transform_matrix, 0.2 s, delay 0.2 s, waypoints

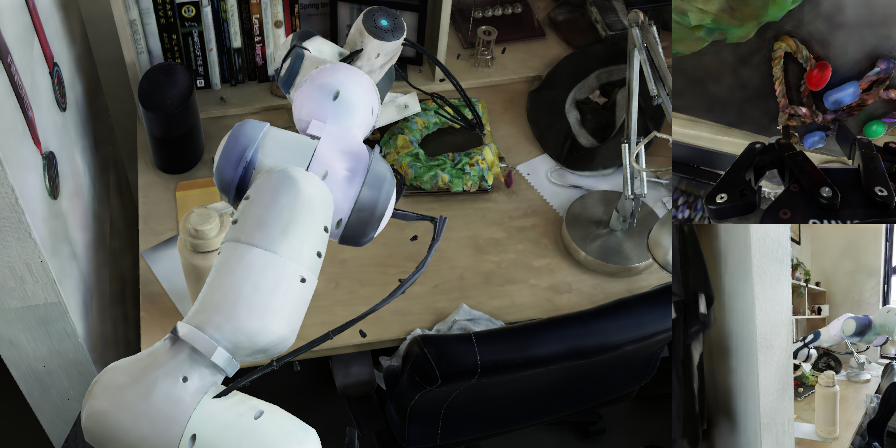R 847 101 30, 32 30 -90, -69 72 0, 54. Camera -338 -253 1175, 61 19 -77, 28 -96 -1
matrix: -0.652 -0.690 0.316 0.847 -0.621 0.724 0.299 0.101 -0.435 -0.001 -0.901 0.030; gripper: 0.054

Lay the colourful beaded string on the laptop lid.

matrix: -0.653 -0.690 0.313 0.847 -0.621 0.724 0.299 0.101 -0.433 0.001 -0.901 0.030; gripper: 0.072
